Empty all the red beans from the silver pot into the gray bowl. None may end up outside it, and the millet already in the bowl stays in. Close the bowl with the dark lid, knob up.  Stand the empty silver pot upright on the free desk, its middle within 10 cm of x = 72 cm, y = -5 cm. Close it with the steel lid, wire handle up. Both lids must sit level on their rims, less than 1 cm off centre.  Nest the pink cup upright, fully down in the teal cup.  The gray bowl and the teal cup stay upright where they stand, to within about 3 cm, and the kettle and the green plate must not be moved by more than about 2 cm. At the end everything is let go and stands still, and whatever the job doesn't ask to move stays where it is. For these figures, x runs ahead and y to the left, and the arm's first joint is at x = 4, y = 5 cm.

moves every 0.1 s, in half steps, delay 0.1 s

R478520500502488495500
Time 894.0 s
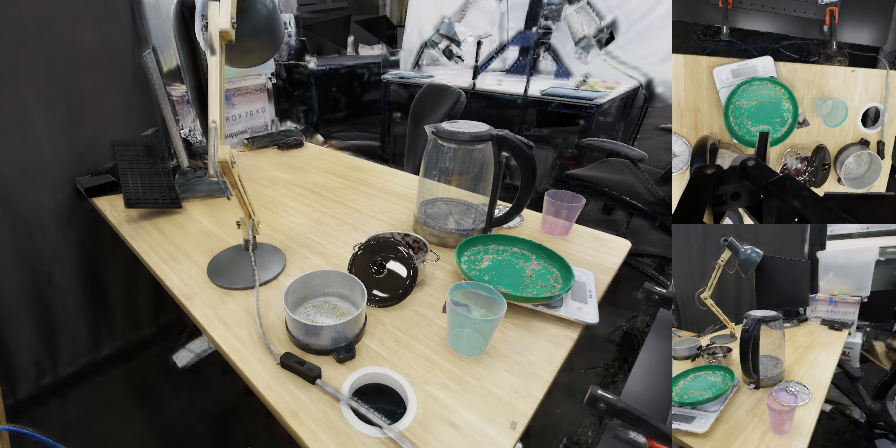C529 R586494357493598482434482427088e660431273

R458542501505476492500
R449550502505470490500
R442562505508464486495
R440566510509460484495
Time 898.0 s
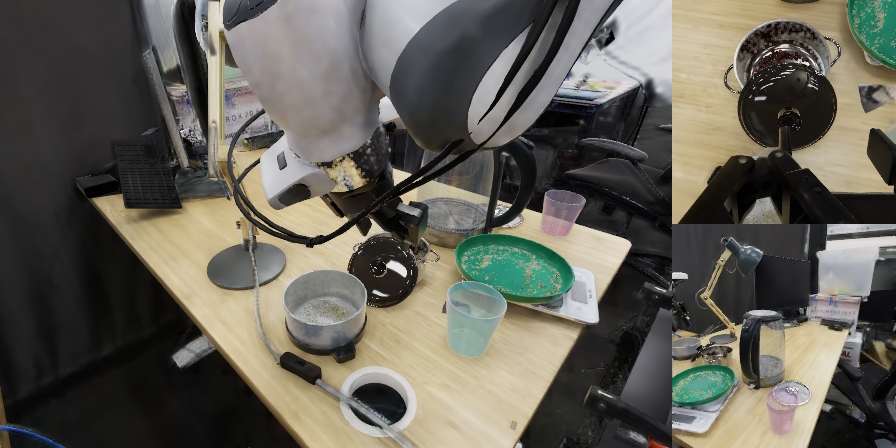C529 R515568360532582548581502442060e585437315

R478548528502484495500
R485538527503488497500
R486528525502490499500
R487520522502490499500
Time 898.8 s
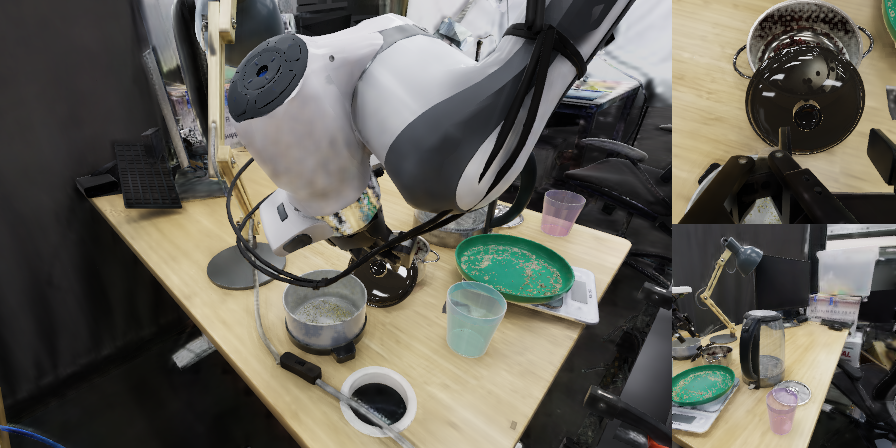C529 R514579363531580552586499449060e578443319

R489514515501494502500
R488508513
R487502511
R487498511
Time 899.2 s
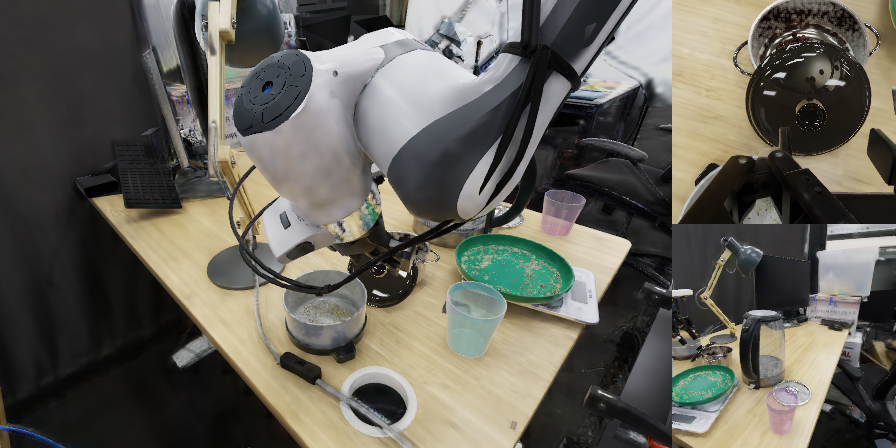C529 R514581364531580552587499450060e577444319

R489498511
R491498510
R496500506
hold
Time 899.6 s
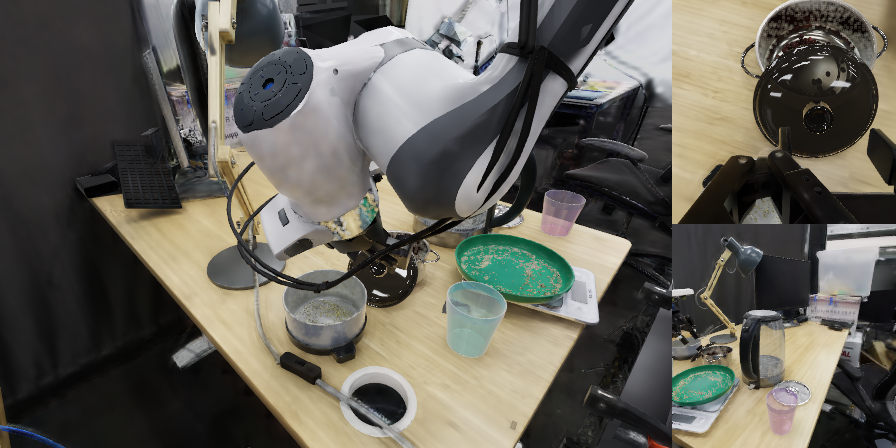C529 R512581365529580553587500451060e577444319

hold
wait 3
R505512509
R508524516
R512530521
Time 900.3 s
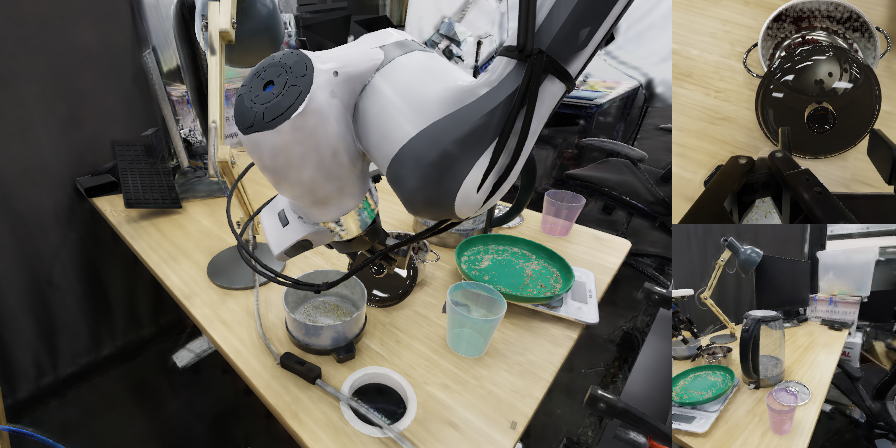C529 R512581366529580553588500452060e577444319

R514532520
R511528517
R509522513
R506518510
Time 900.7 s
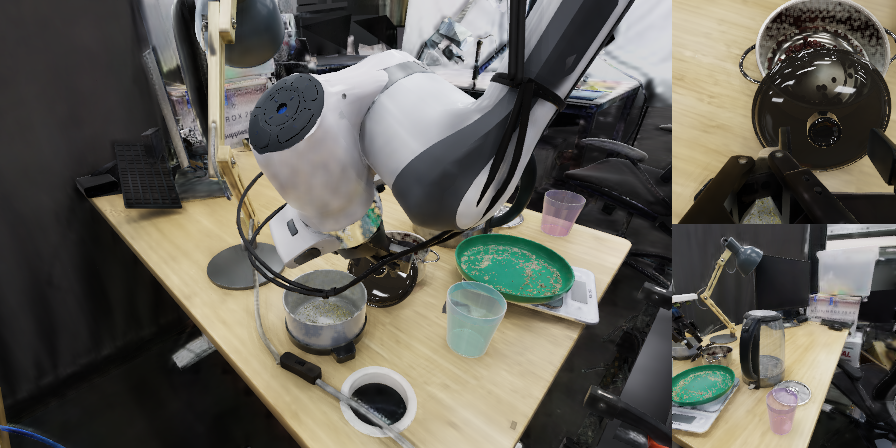C529 R514586369529580553588499453060e575446321

R506516510
R506516510
R506516510
R505512507
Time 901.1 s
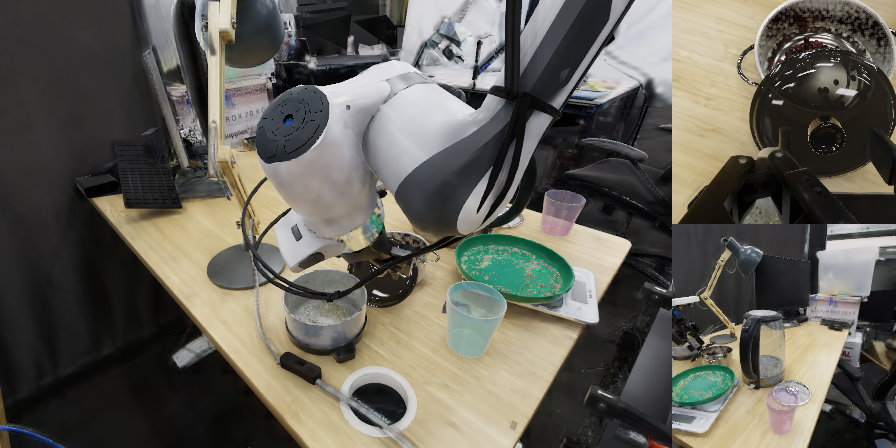C529 R515588370529579553588499453060e575447321

R504508505
R501504504
hold
hold
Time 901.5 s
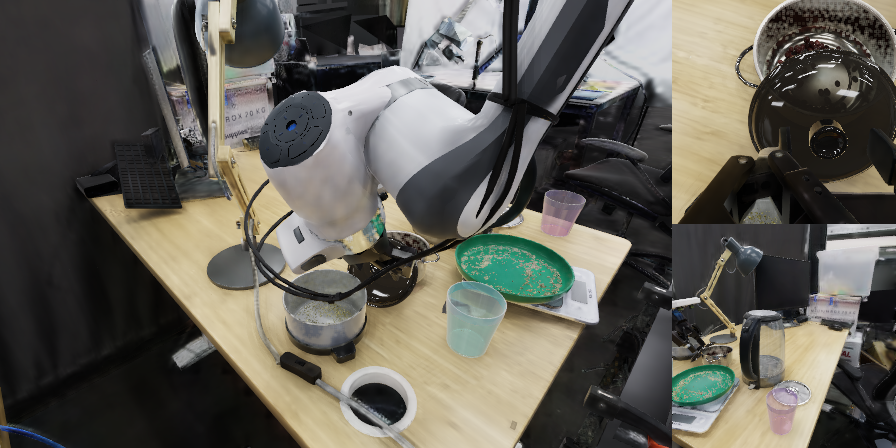C529 R515589371529579553588499453060e574448322

hold
R500502496
R500502494
R500500494
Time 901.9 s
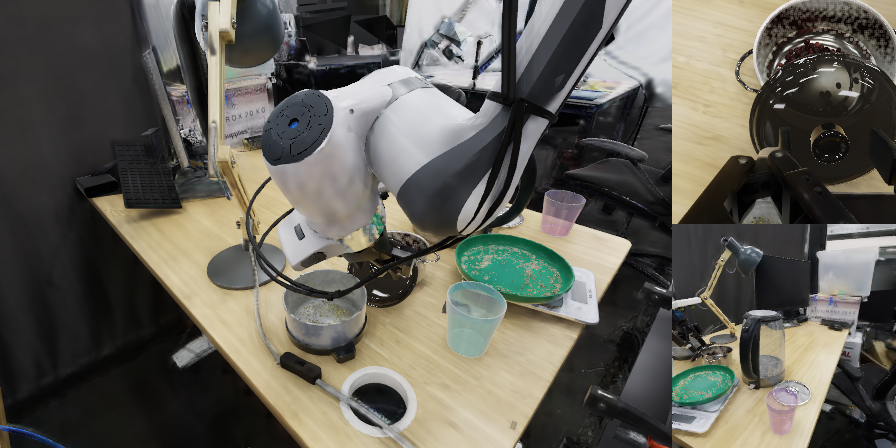C529 R515589372529580553588500452060e574448322

hold
hold
hold
R503498501501500497460
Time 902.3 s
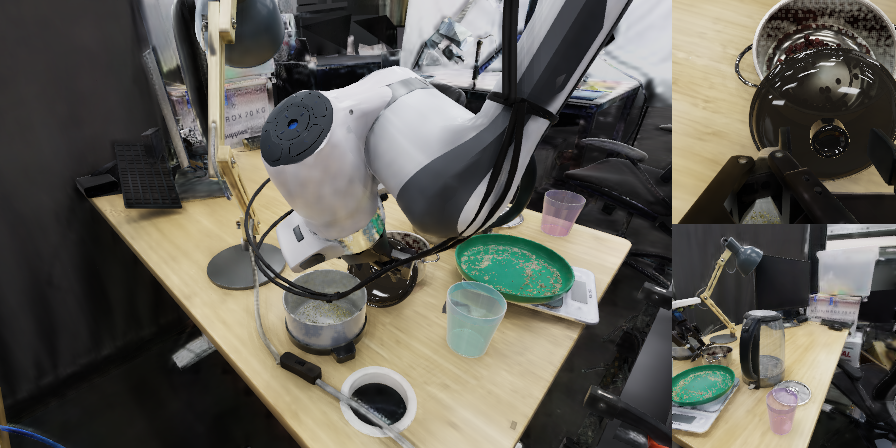C529 R515589371529580553588500452060e574448322

R503498501501500497460
R503498501501500497460
R503498501501500497460
R503498501501500497460
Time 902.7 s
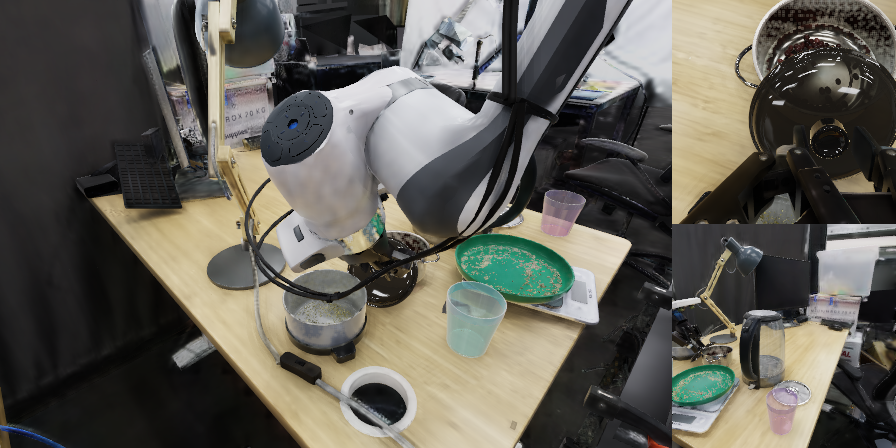C529 R515589371529580553588500452035e574448322

R503498501501500497469
R503498501501500497473
R501498502500500500473
R500498500500500500473
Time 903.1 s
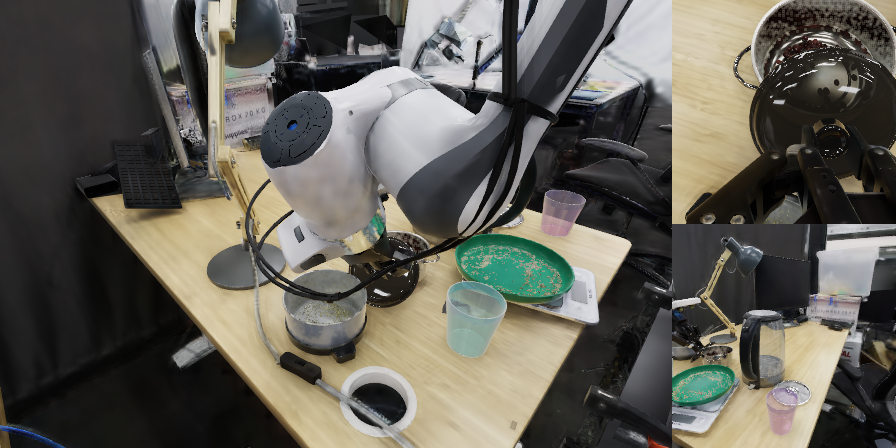C529 R516589371529580553588500452027e575448322

R498500501
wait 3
R504462509
R508424516
R506410526489510511490
R503408531478520521490
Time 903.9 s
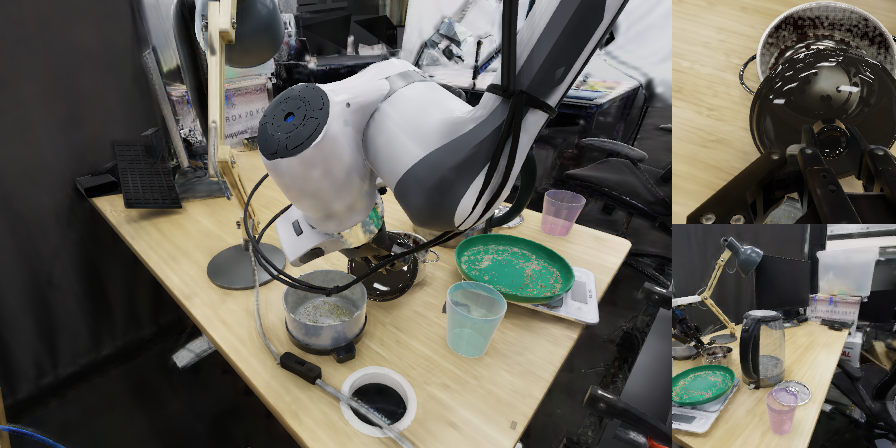C529 R515586373529579553587501451027e576447323

R503428529470528529490
R499452526465530533490
R495476519464530535490
R491488514462530536490
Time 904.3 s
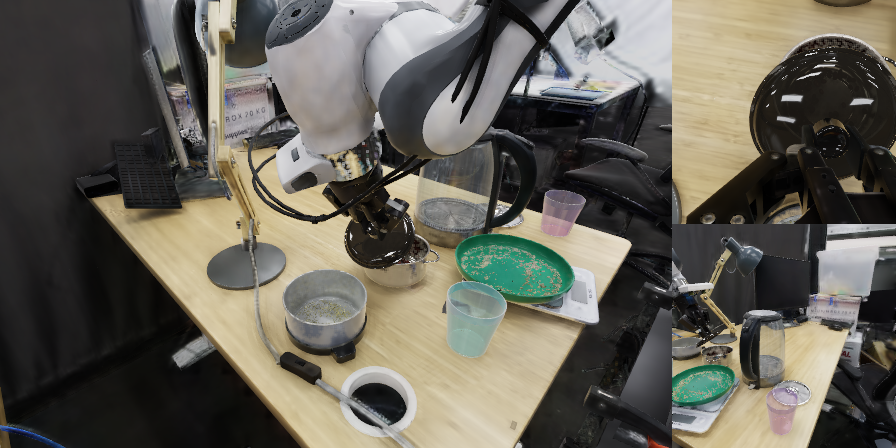C529 R514575379526588540579504439027e584441325

R483494517465532537490
R477492524465532537490
R465490542468532538490
R454488558468532538490
